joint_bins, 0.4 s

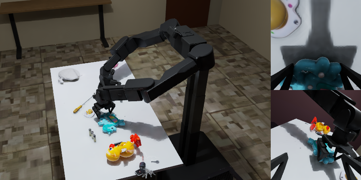R joints -56 35 78 -68 -20 40 -47, 468 -58 109, -1 100 0, 94 1 34, 99. L joints 73 -10 -94 47 72 -30 -71, 554 57 22, 1 0 -100, -94 -34 0, 82. Camera 857 1492 1202, -27 -78 -56, -94 33 0

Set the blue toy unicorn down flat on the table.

128 128 128 128 128 128 128 254 128 128 128 129 128 128 128 175
